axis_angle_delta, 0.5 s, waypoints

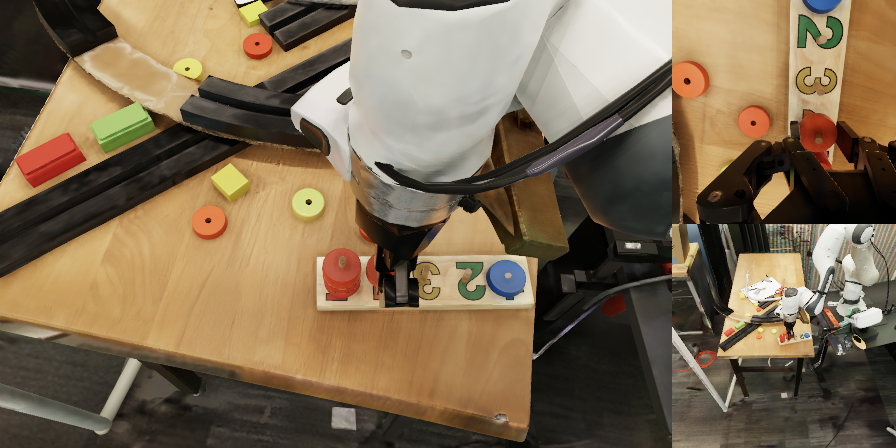R 471 180 49, -1 -1 -100, -2 100 -1, 35. Camera 519 388 544, 0 -46 -89, -100 -1 0

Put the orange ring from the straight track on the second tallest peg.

position: 0.3 0.1 -1.3; rotation: 0.26 -0.89 -0.37 0.8; gripper: 2.0
